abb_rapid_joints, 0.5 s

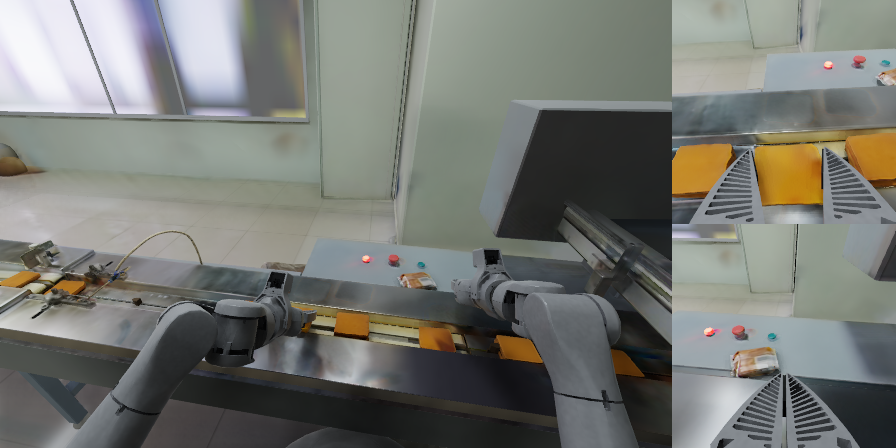R joints -76 -3 9 -132 2 -73 4, 451 -307 116, 81 -6 -59, -7 -100 0, 0. L joints 76 25 12 -133 -60 67 46, 385 133 77, 72 -12 -69, -18 -98 -1, 87. Base. Camera -120 25 640, 86 1 -50, 0 -100 0
T_ROB_R: MoveAbsJ [-75.6,-3.1,8.6,-132.0,1.6,-73.0,4.2], vmax, fine, tool0;
T_ROB_R: g_MoveTo 0.2;
T_ROB_L: MoveAbsJ [75.7,25.0,12.3,-133.0,-60.3,67.0,46.3], vmax, fine, tool0;
T_ROB_L: g_MoveTo 86.6;
Set_base [0.0,0.0,0.0];

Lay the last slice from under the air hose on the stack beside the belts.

T_ROB_R: MoveAbsJ [-75.7,-3.1,8.6,-132.0,1.6,-72.7,4.2], vmax, fine, tool0;
T_ROB_R: g_MoveTo 0.0;
T_ROB_L: MoveAbsJ [73.3,12.3,27.4,-130.9,-54.3,66.7,58.7], vmax, fine, tool0;
T_ROB_L: g_MoveTo 85.2;
